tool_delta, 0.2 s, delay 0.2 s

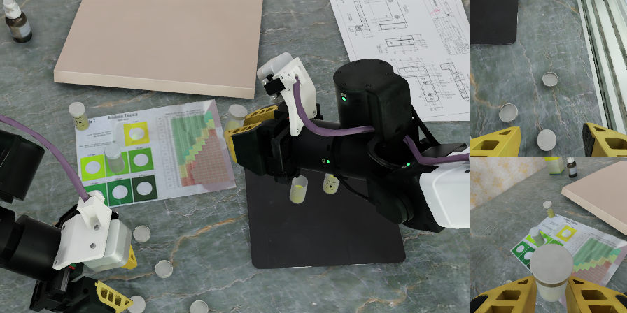R 10 576 413, -83 37 42, 53 28 80, 20. L -118 632 248, 78 62 -7, -4 -7 -100, 43. Camera 711, 1 83 55, 100 -1 0

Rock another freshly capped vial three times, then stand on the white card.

R503501500501500591480 L484496507504496507499
